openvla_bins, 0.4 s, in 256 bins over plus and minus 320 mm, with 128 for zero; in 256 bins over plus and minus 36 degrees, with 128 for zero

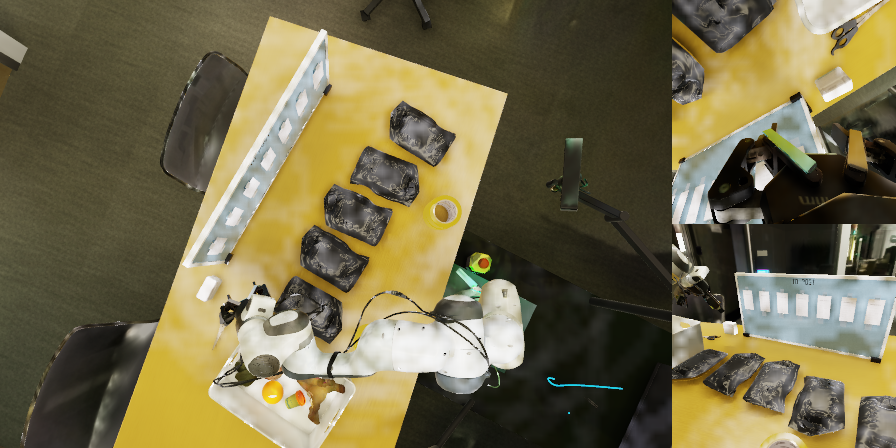R -280 200 1210, -36 -36 86, -88 45 -17, 78. Camera 1432, 0 -7 -100

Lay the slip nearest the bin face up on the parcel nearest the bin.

120 107 128 158 114 83 247
